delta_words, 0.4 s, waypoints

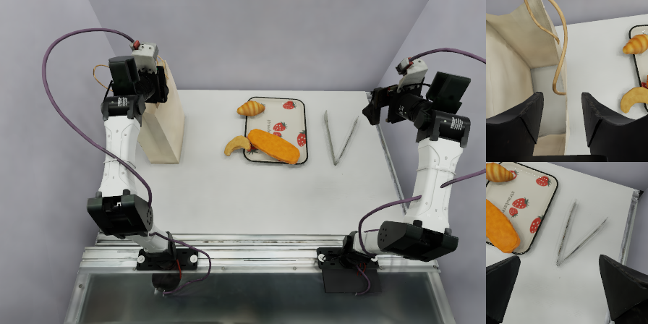R 404 586 527, -23 48 85, 95 -6 30, 87. L -256 616 618, 13 44 89, 99 -1 -14, 40. Camera 963, 1 87 50, 100 -1 0

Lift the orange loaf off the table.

R left 67 down 112 away 14 tipnear 20 ccw 11 tipright 16 L right 43 up 48 near 92 tipaway 4 tipright 2
